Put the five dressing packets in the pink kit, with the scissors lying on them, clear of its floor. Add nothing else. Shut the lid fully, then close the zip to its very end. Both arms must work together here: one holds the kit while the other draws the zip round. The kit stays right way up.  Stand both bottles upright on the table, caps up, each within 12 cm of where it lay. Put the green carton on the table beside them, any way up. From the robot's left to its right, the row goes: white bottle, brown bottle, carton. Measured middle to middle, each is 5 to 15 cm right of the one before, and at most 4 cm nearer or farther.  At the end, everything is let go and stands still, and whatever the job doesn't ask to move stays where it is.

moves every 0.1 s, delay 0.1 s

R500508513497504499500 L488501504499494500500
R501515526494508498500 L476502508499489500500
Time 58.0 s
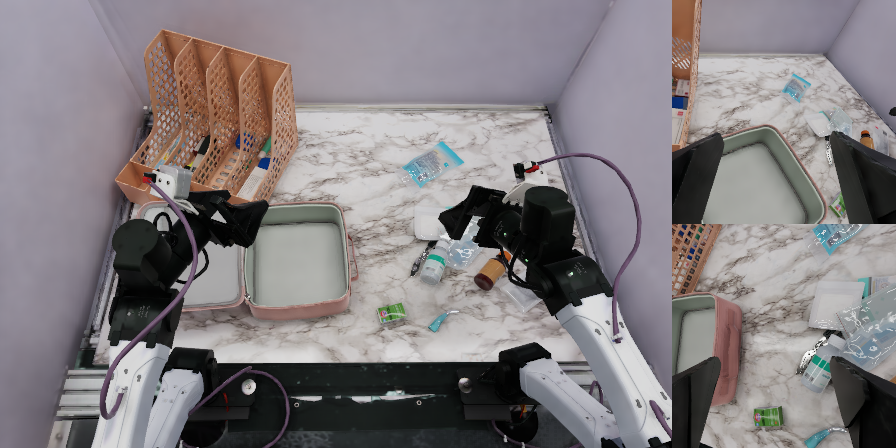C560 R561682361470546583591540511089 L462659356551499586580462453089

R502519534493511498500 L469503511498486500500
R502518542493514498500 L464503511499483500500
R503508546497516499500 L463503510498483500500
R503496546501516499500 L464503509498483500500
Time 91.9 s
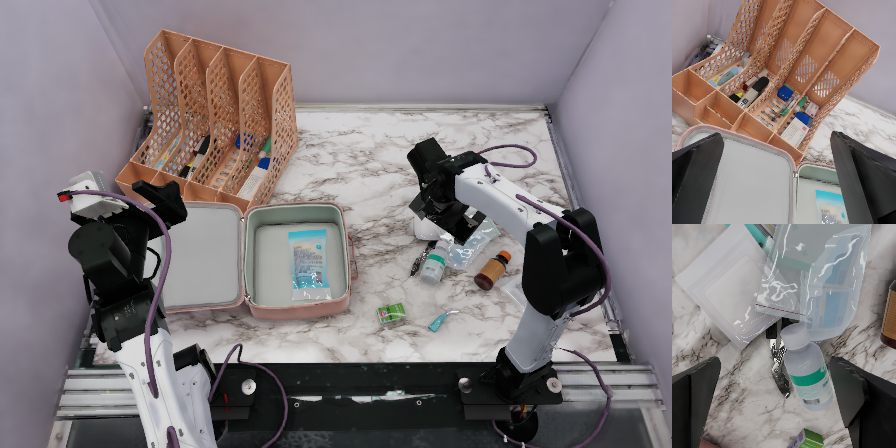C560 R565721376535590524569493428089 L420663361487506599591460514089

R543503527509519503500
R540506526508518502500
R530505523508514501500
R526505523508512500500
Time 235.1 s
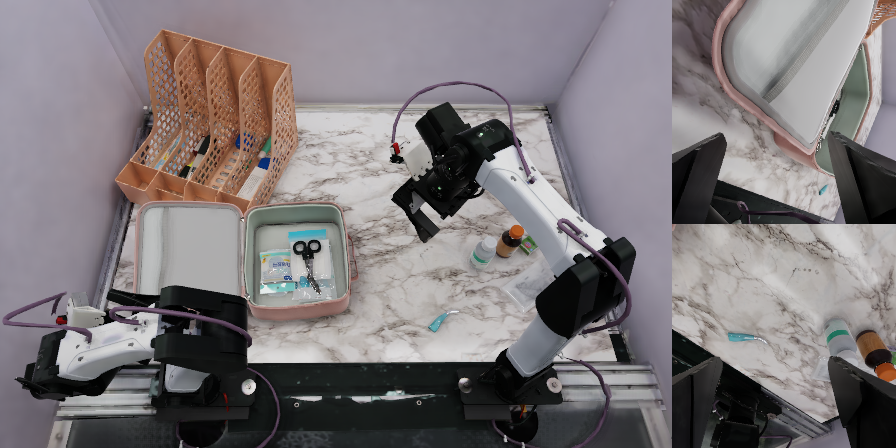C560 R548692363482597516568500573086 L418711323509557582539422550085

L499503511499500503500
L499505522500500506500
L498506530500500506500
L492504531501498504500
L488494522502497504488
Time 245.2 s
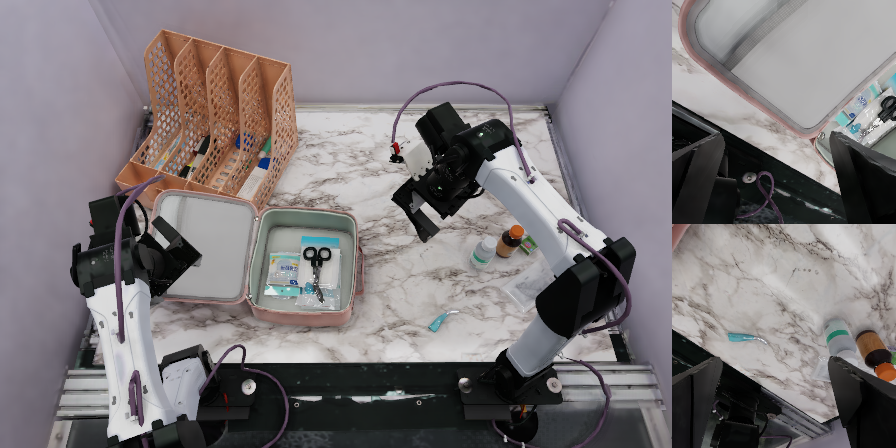C560 R548692363482597516568500573086 L426696333491589544565471571088

L500506504516489483500
L501505506517490485500
L500504507518490486500
L501503509519491487500
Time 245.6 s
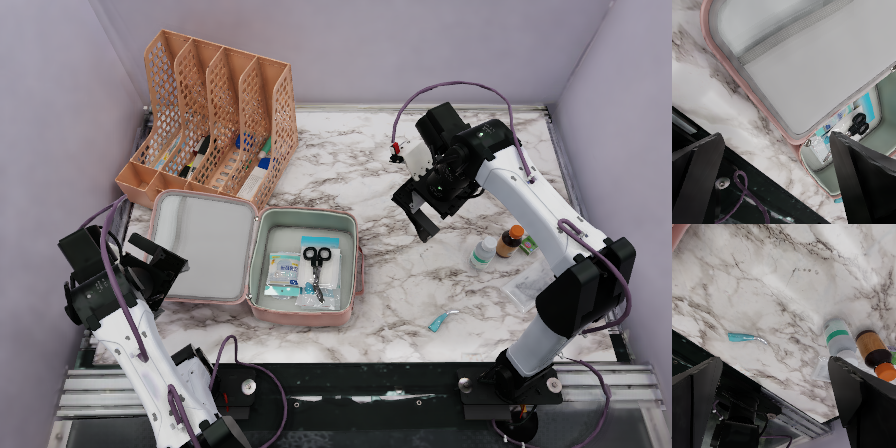C560 R548692363482597516568500573086 L424697330490585552547458578088

L500502510520491488500
L501503512520494489500
L502504513520496490500
L505508515518501491500
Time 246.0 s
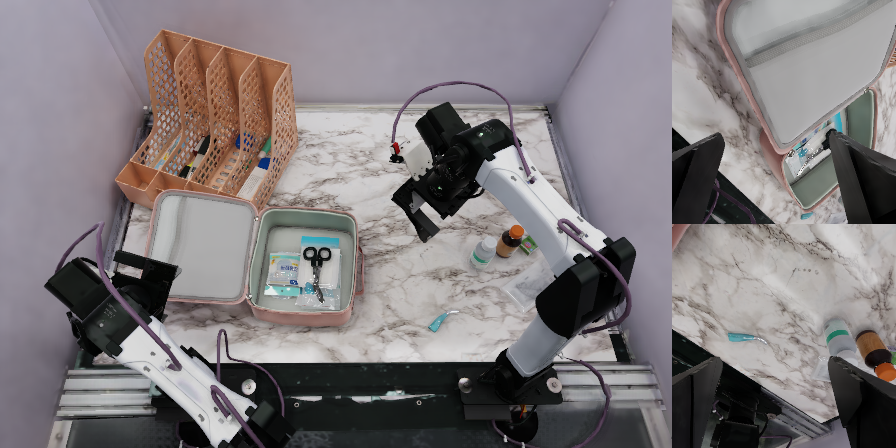C560 R548692363482597516568500573086 L422698328485577562528443577088

L507511516516505493500
L509516517513509494500
L508519516510510496500
L505513515509509497500
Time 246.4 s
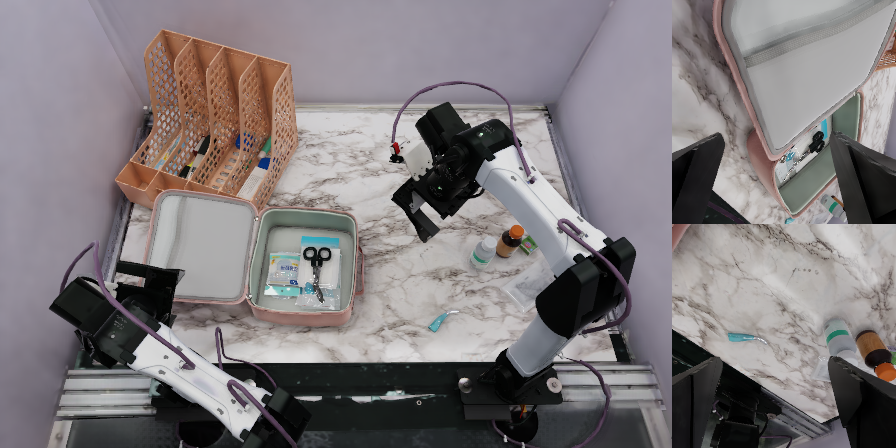C560 R548692363482597516568500573086 L424703329489573567523436573088

L503512515508508498500
L503510515508508499500
L503512514507508498500
L503508513507507498500
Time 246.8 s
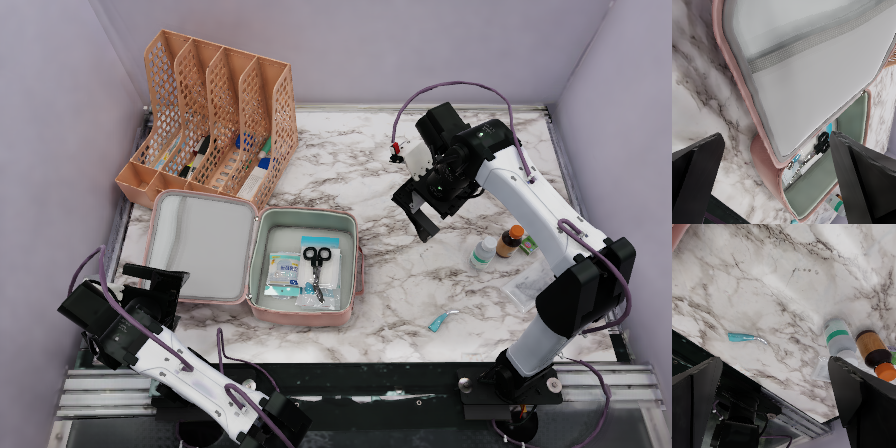C560 R548692363482597516568500573086 L425708330491572568526435572088

L501507513507505498500
L500507513506504497500
L500509512506503497500
L499509512505503497500
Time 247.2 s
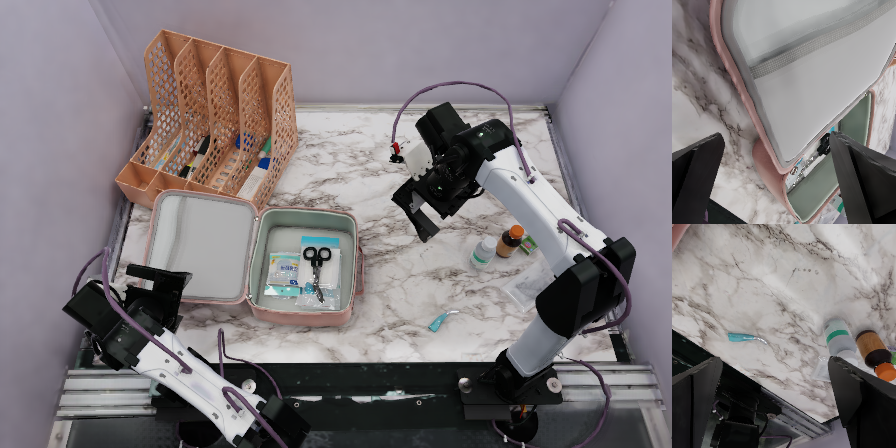C560 R548692363482597516568500573086 L425709331491572569526435571088

L499510511505502497500
L499507510505503498500
L499505509505503498500
L500503508505503499500
